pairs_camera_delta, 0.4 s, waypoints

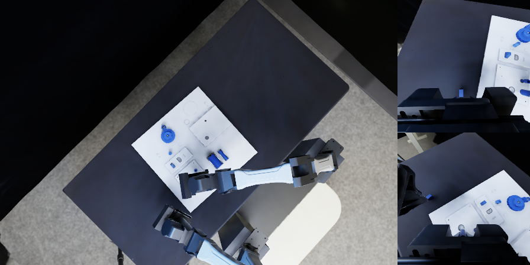R -4 197 1341, -56 16 81, -16 -98 9, 13. L -84 345 1347, -44 -23 87, 55 -83 6, 32. Camera 1428, 0 -8 -100

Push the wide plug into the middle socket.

R: position x=+1 y=+1 z=+10 rotation rx=+0.5 ry=+0.5 rz=-0.2 grip=-13 | L: position x=+0 y=+1 z=+2 rotation rx=-0.7 ry=+0.1 rz=-0.4 grip=+1
